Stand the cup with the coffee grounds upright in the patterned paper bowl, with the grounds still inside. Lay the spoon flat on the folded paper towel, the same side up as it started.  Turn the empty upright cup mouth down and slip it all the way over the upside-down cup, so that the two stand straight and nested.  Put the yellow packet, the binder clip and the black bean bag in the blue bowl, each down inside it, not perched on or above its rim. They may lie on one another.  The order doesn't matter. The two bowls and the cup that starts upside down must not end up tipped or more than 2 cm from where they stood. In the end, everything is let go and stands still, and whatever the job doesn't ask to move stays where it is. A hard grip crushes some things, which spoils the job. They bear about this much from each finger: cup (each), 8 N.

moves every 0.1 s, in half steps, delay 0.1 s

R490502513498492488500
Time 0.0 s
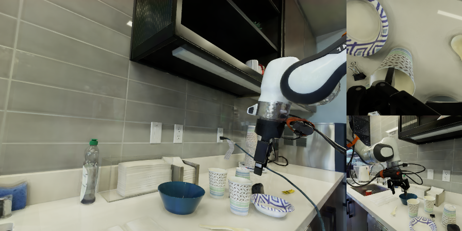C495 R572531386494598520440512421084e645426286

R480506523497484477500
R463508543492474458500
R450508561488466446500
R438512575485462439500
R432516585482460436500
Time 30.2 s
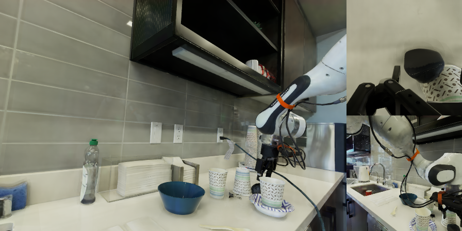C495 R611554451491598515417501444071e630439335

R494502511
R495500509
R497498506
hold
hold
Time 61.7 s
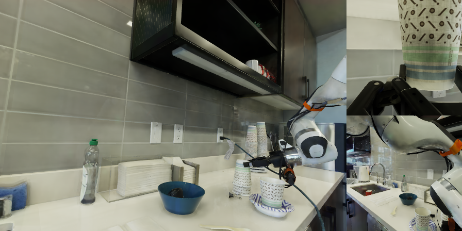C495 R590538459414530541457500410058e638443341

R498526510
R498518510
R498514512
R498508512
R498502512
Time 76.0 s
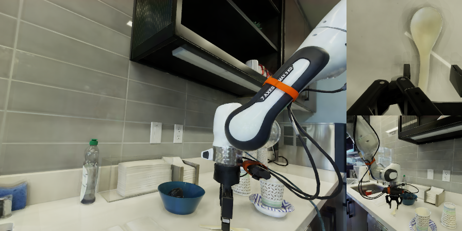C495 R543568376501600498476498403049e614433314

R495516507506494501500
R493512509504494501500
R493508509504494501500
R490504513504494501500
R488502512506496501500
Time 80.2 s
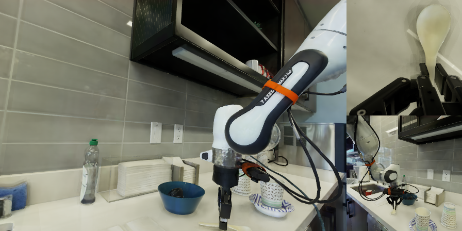C495 R542569378499600500478500402011e613434314

R401424448499518496490
R370420437499524496490
R348438434499528494490
R339458432499532494490
R334496438499534492490
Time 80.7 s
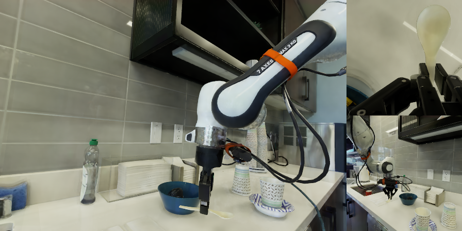C495 R523554367497600500468499405011e613433310

R331530443500534490490
R343556455500530490490
R356570465502528490490
R386574480502522490490
R410570490504518490490
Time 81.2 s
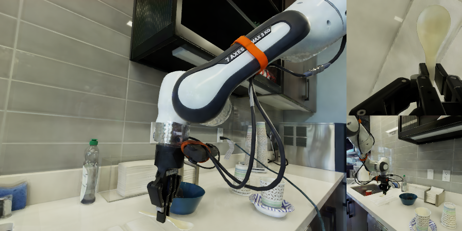C495 R496556353497600498453497412011e599440311

R441564501504514490490
R461558506504510490490
R474548508505508493490
R482542509505506493490
R490534511505504495490
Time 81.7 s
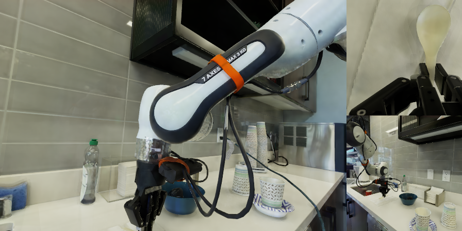C495 R489565351499600497448497415011e590447314

R494532513505504495490
R494526513507504497490
R492522513507504497490
R494520513507504497490
R494518511507504495490
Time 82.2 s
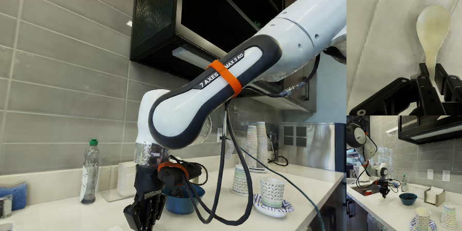C495 R489567351499600497448497415011e589448314

R494518511505504495490
R494518511505504495490
R493516509505504497490
R491510507
R491504503
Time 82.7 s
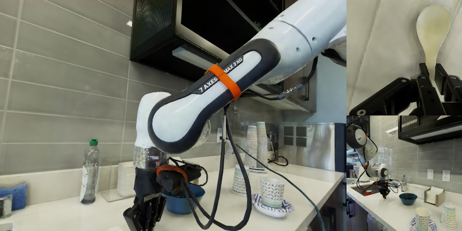C495 R489569353501600499447500415011e588449315

R494500501
R498498498
hold
R504498499
R504498501
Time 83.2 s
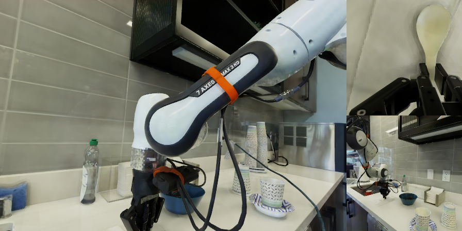C495 R488570353501600500446501416011e587450315

R504498501
R504498499
R504498499
R504498499
R504498499
R504498499500498500516
R502498498500498500516
R502498498500498500516
R502498498500498500507
R504474499
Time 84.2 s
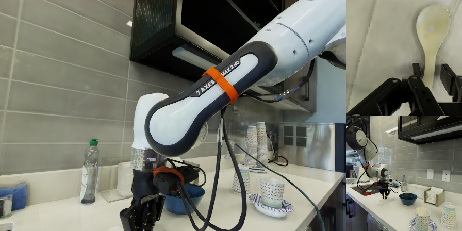C495 R488570353501600500446501416027e587449315

R504450499
R511404496
R517368493
R537358485
R552364480
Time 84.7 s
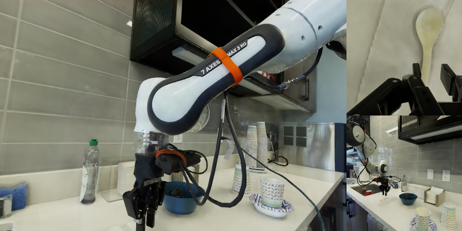C495 R489558353501600501446501416027e591445313

R559394475
R561424473
R557454474
R548470477
R540480480496498501540
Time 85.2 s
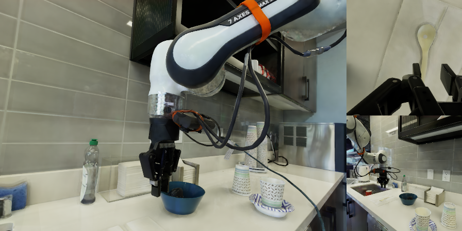C495 R496538351502600502446502416027e603437308

R533486483496498501540
R526488486496498501540
R522490487496498501540
R516494488495498503538
R511498492495498503529
